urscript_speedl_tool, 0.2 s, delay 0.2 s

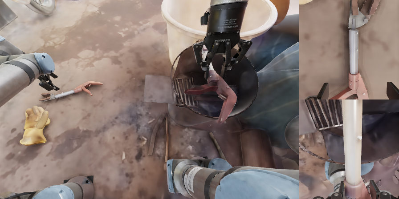R 212 285 239, 14 84 -52, 97 -23 -11, 42. L -487 627 415, 19 98 9, -39 0 92, 88. Camera 752, 6 88 47, 100 -6 0

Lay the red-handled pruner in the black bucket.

speedl(in_tool([0.038, -0.006, 0.048, 0.00, -0.02, 0.00]), a=5) # right
rq_move(249) # right
speedl(in_tool([0.000, 0.000, 0.000, 0.00, 0.00, 0.00]), a=5) # left
rq_move(1) # left
